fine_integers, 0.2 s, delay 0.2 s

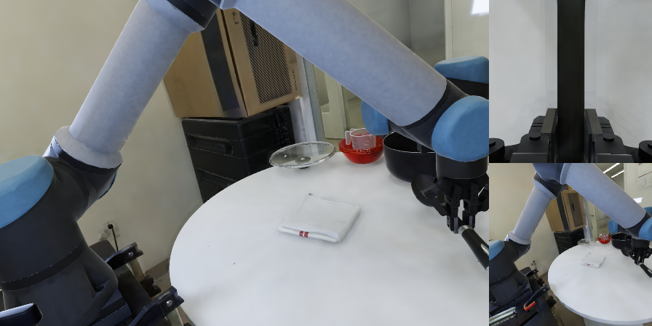R 627 -312 51, -1 0 -100, 69 -72 -1, 15. Camera 47 -517 438, 52 79 -32, 77 -59 -23
62680,-31165,5061,-29101,-11663,53,1500

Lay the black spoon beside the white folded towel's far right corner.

62930,-30484,6045,-29084,-11806,16,0
